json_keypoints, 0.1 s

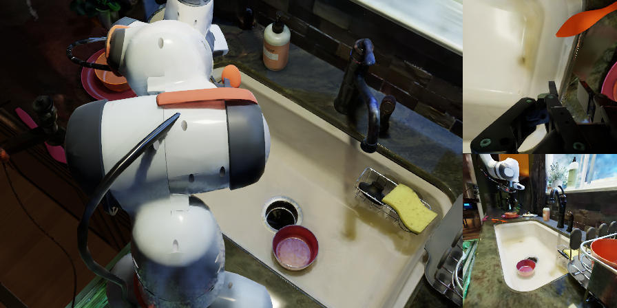R 350 386 120, -4 20 -98, -28 94 20, 30. Camera -112 -182 1098, 38 32 -87, 65 -76 0
{"arm": {"points": [354.9, 362.4, 237.5, 357.4, 362.4, 114.9, 343.4, 409.2, 124.8]}}

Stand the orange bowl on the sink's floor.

{"arm": {"points": [372.7, 444.8, 244.6, 372.8, 442.4, 122.1, 360.0, 489.5, 131.2]}}
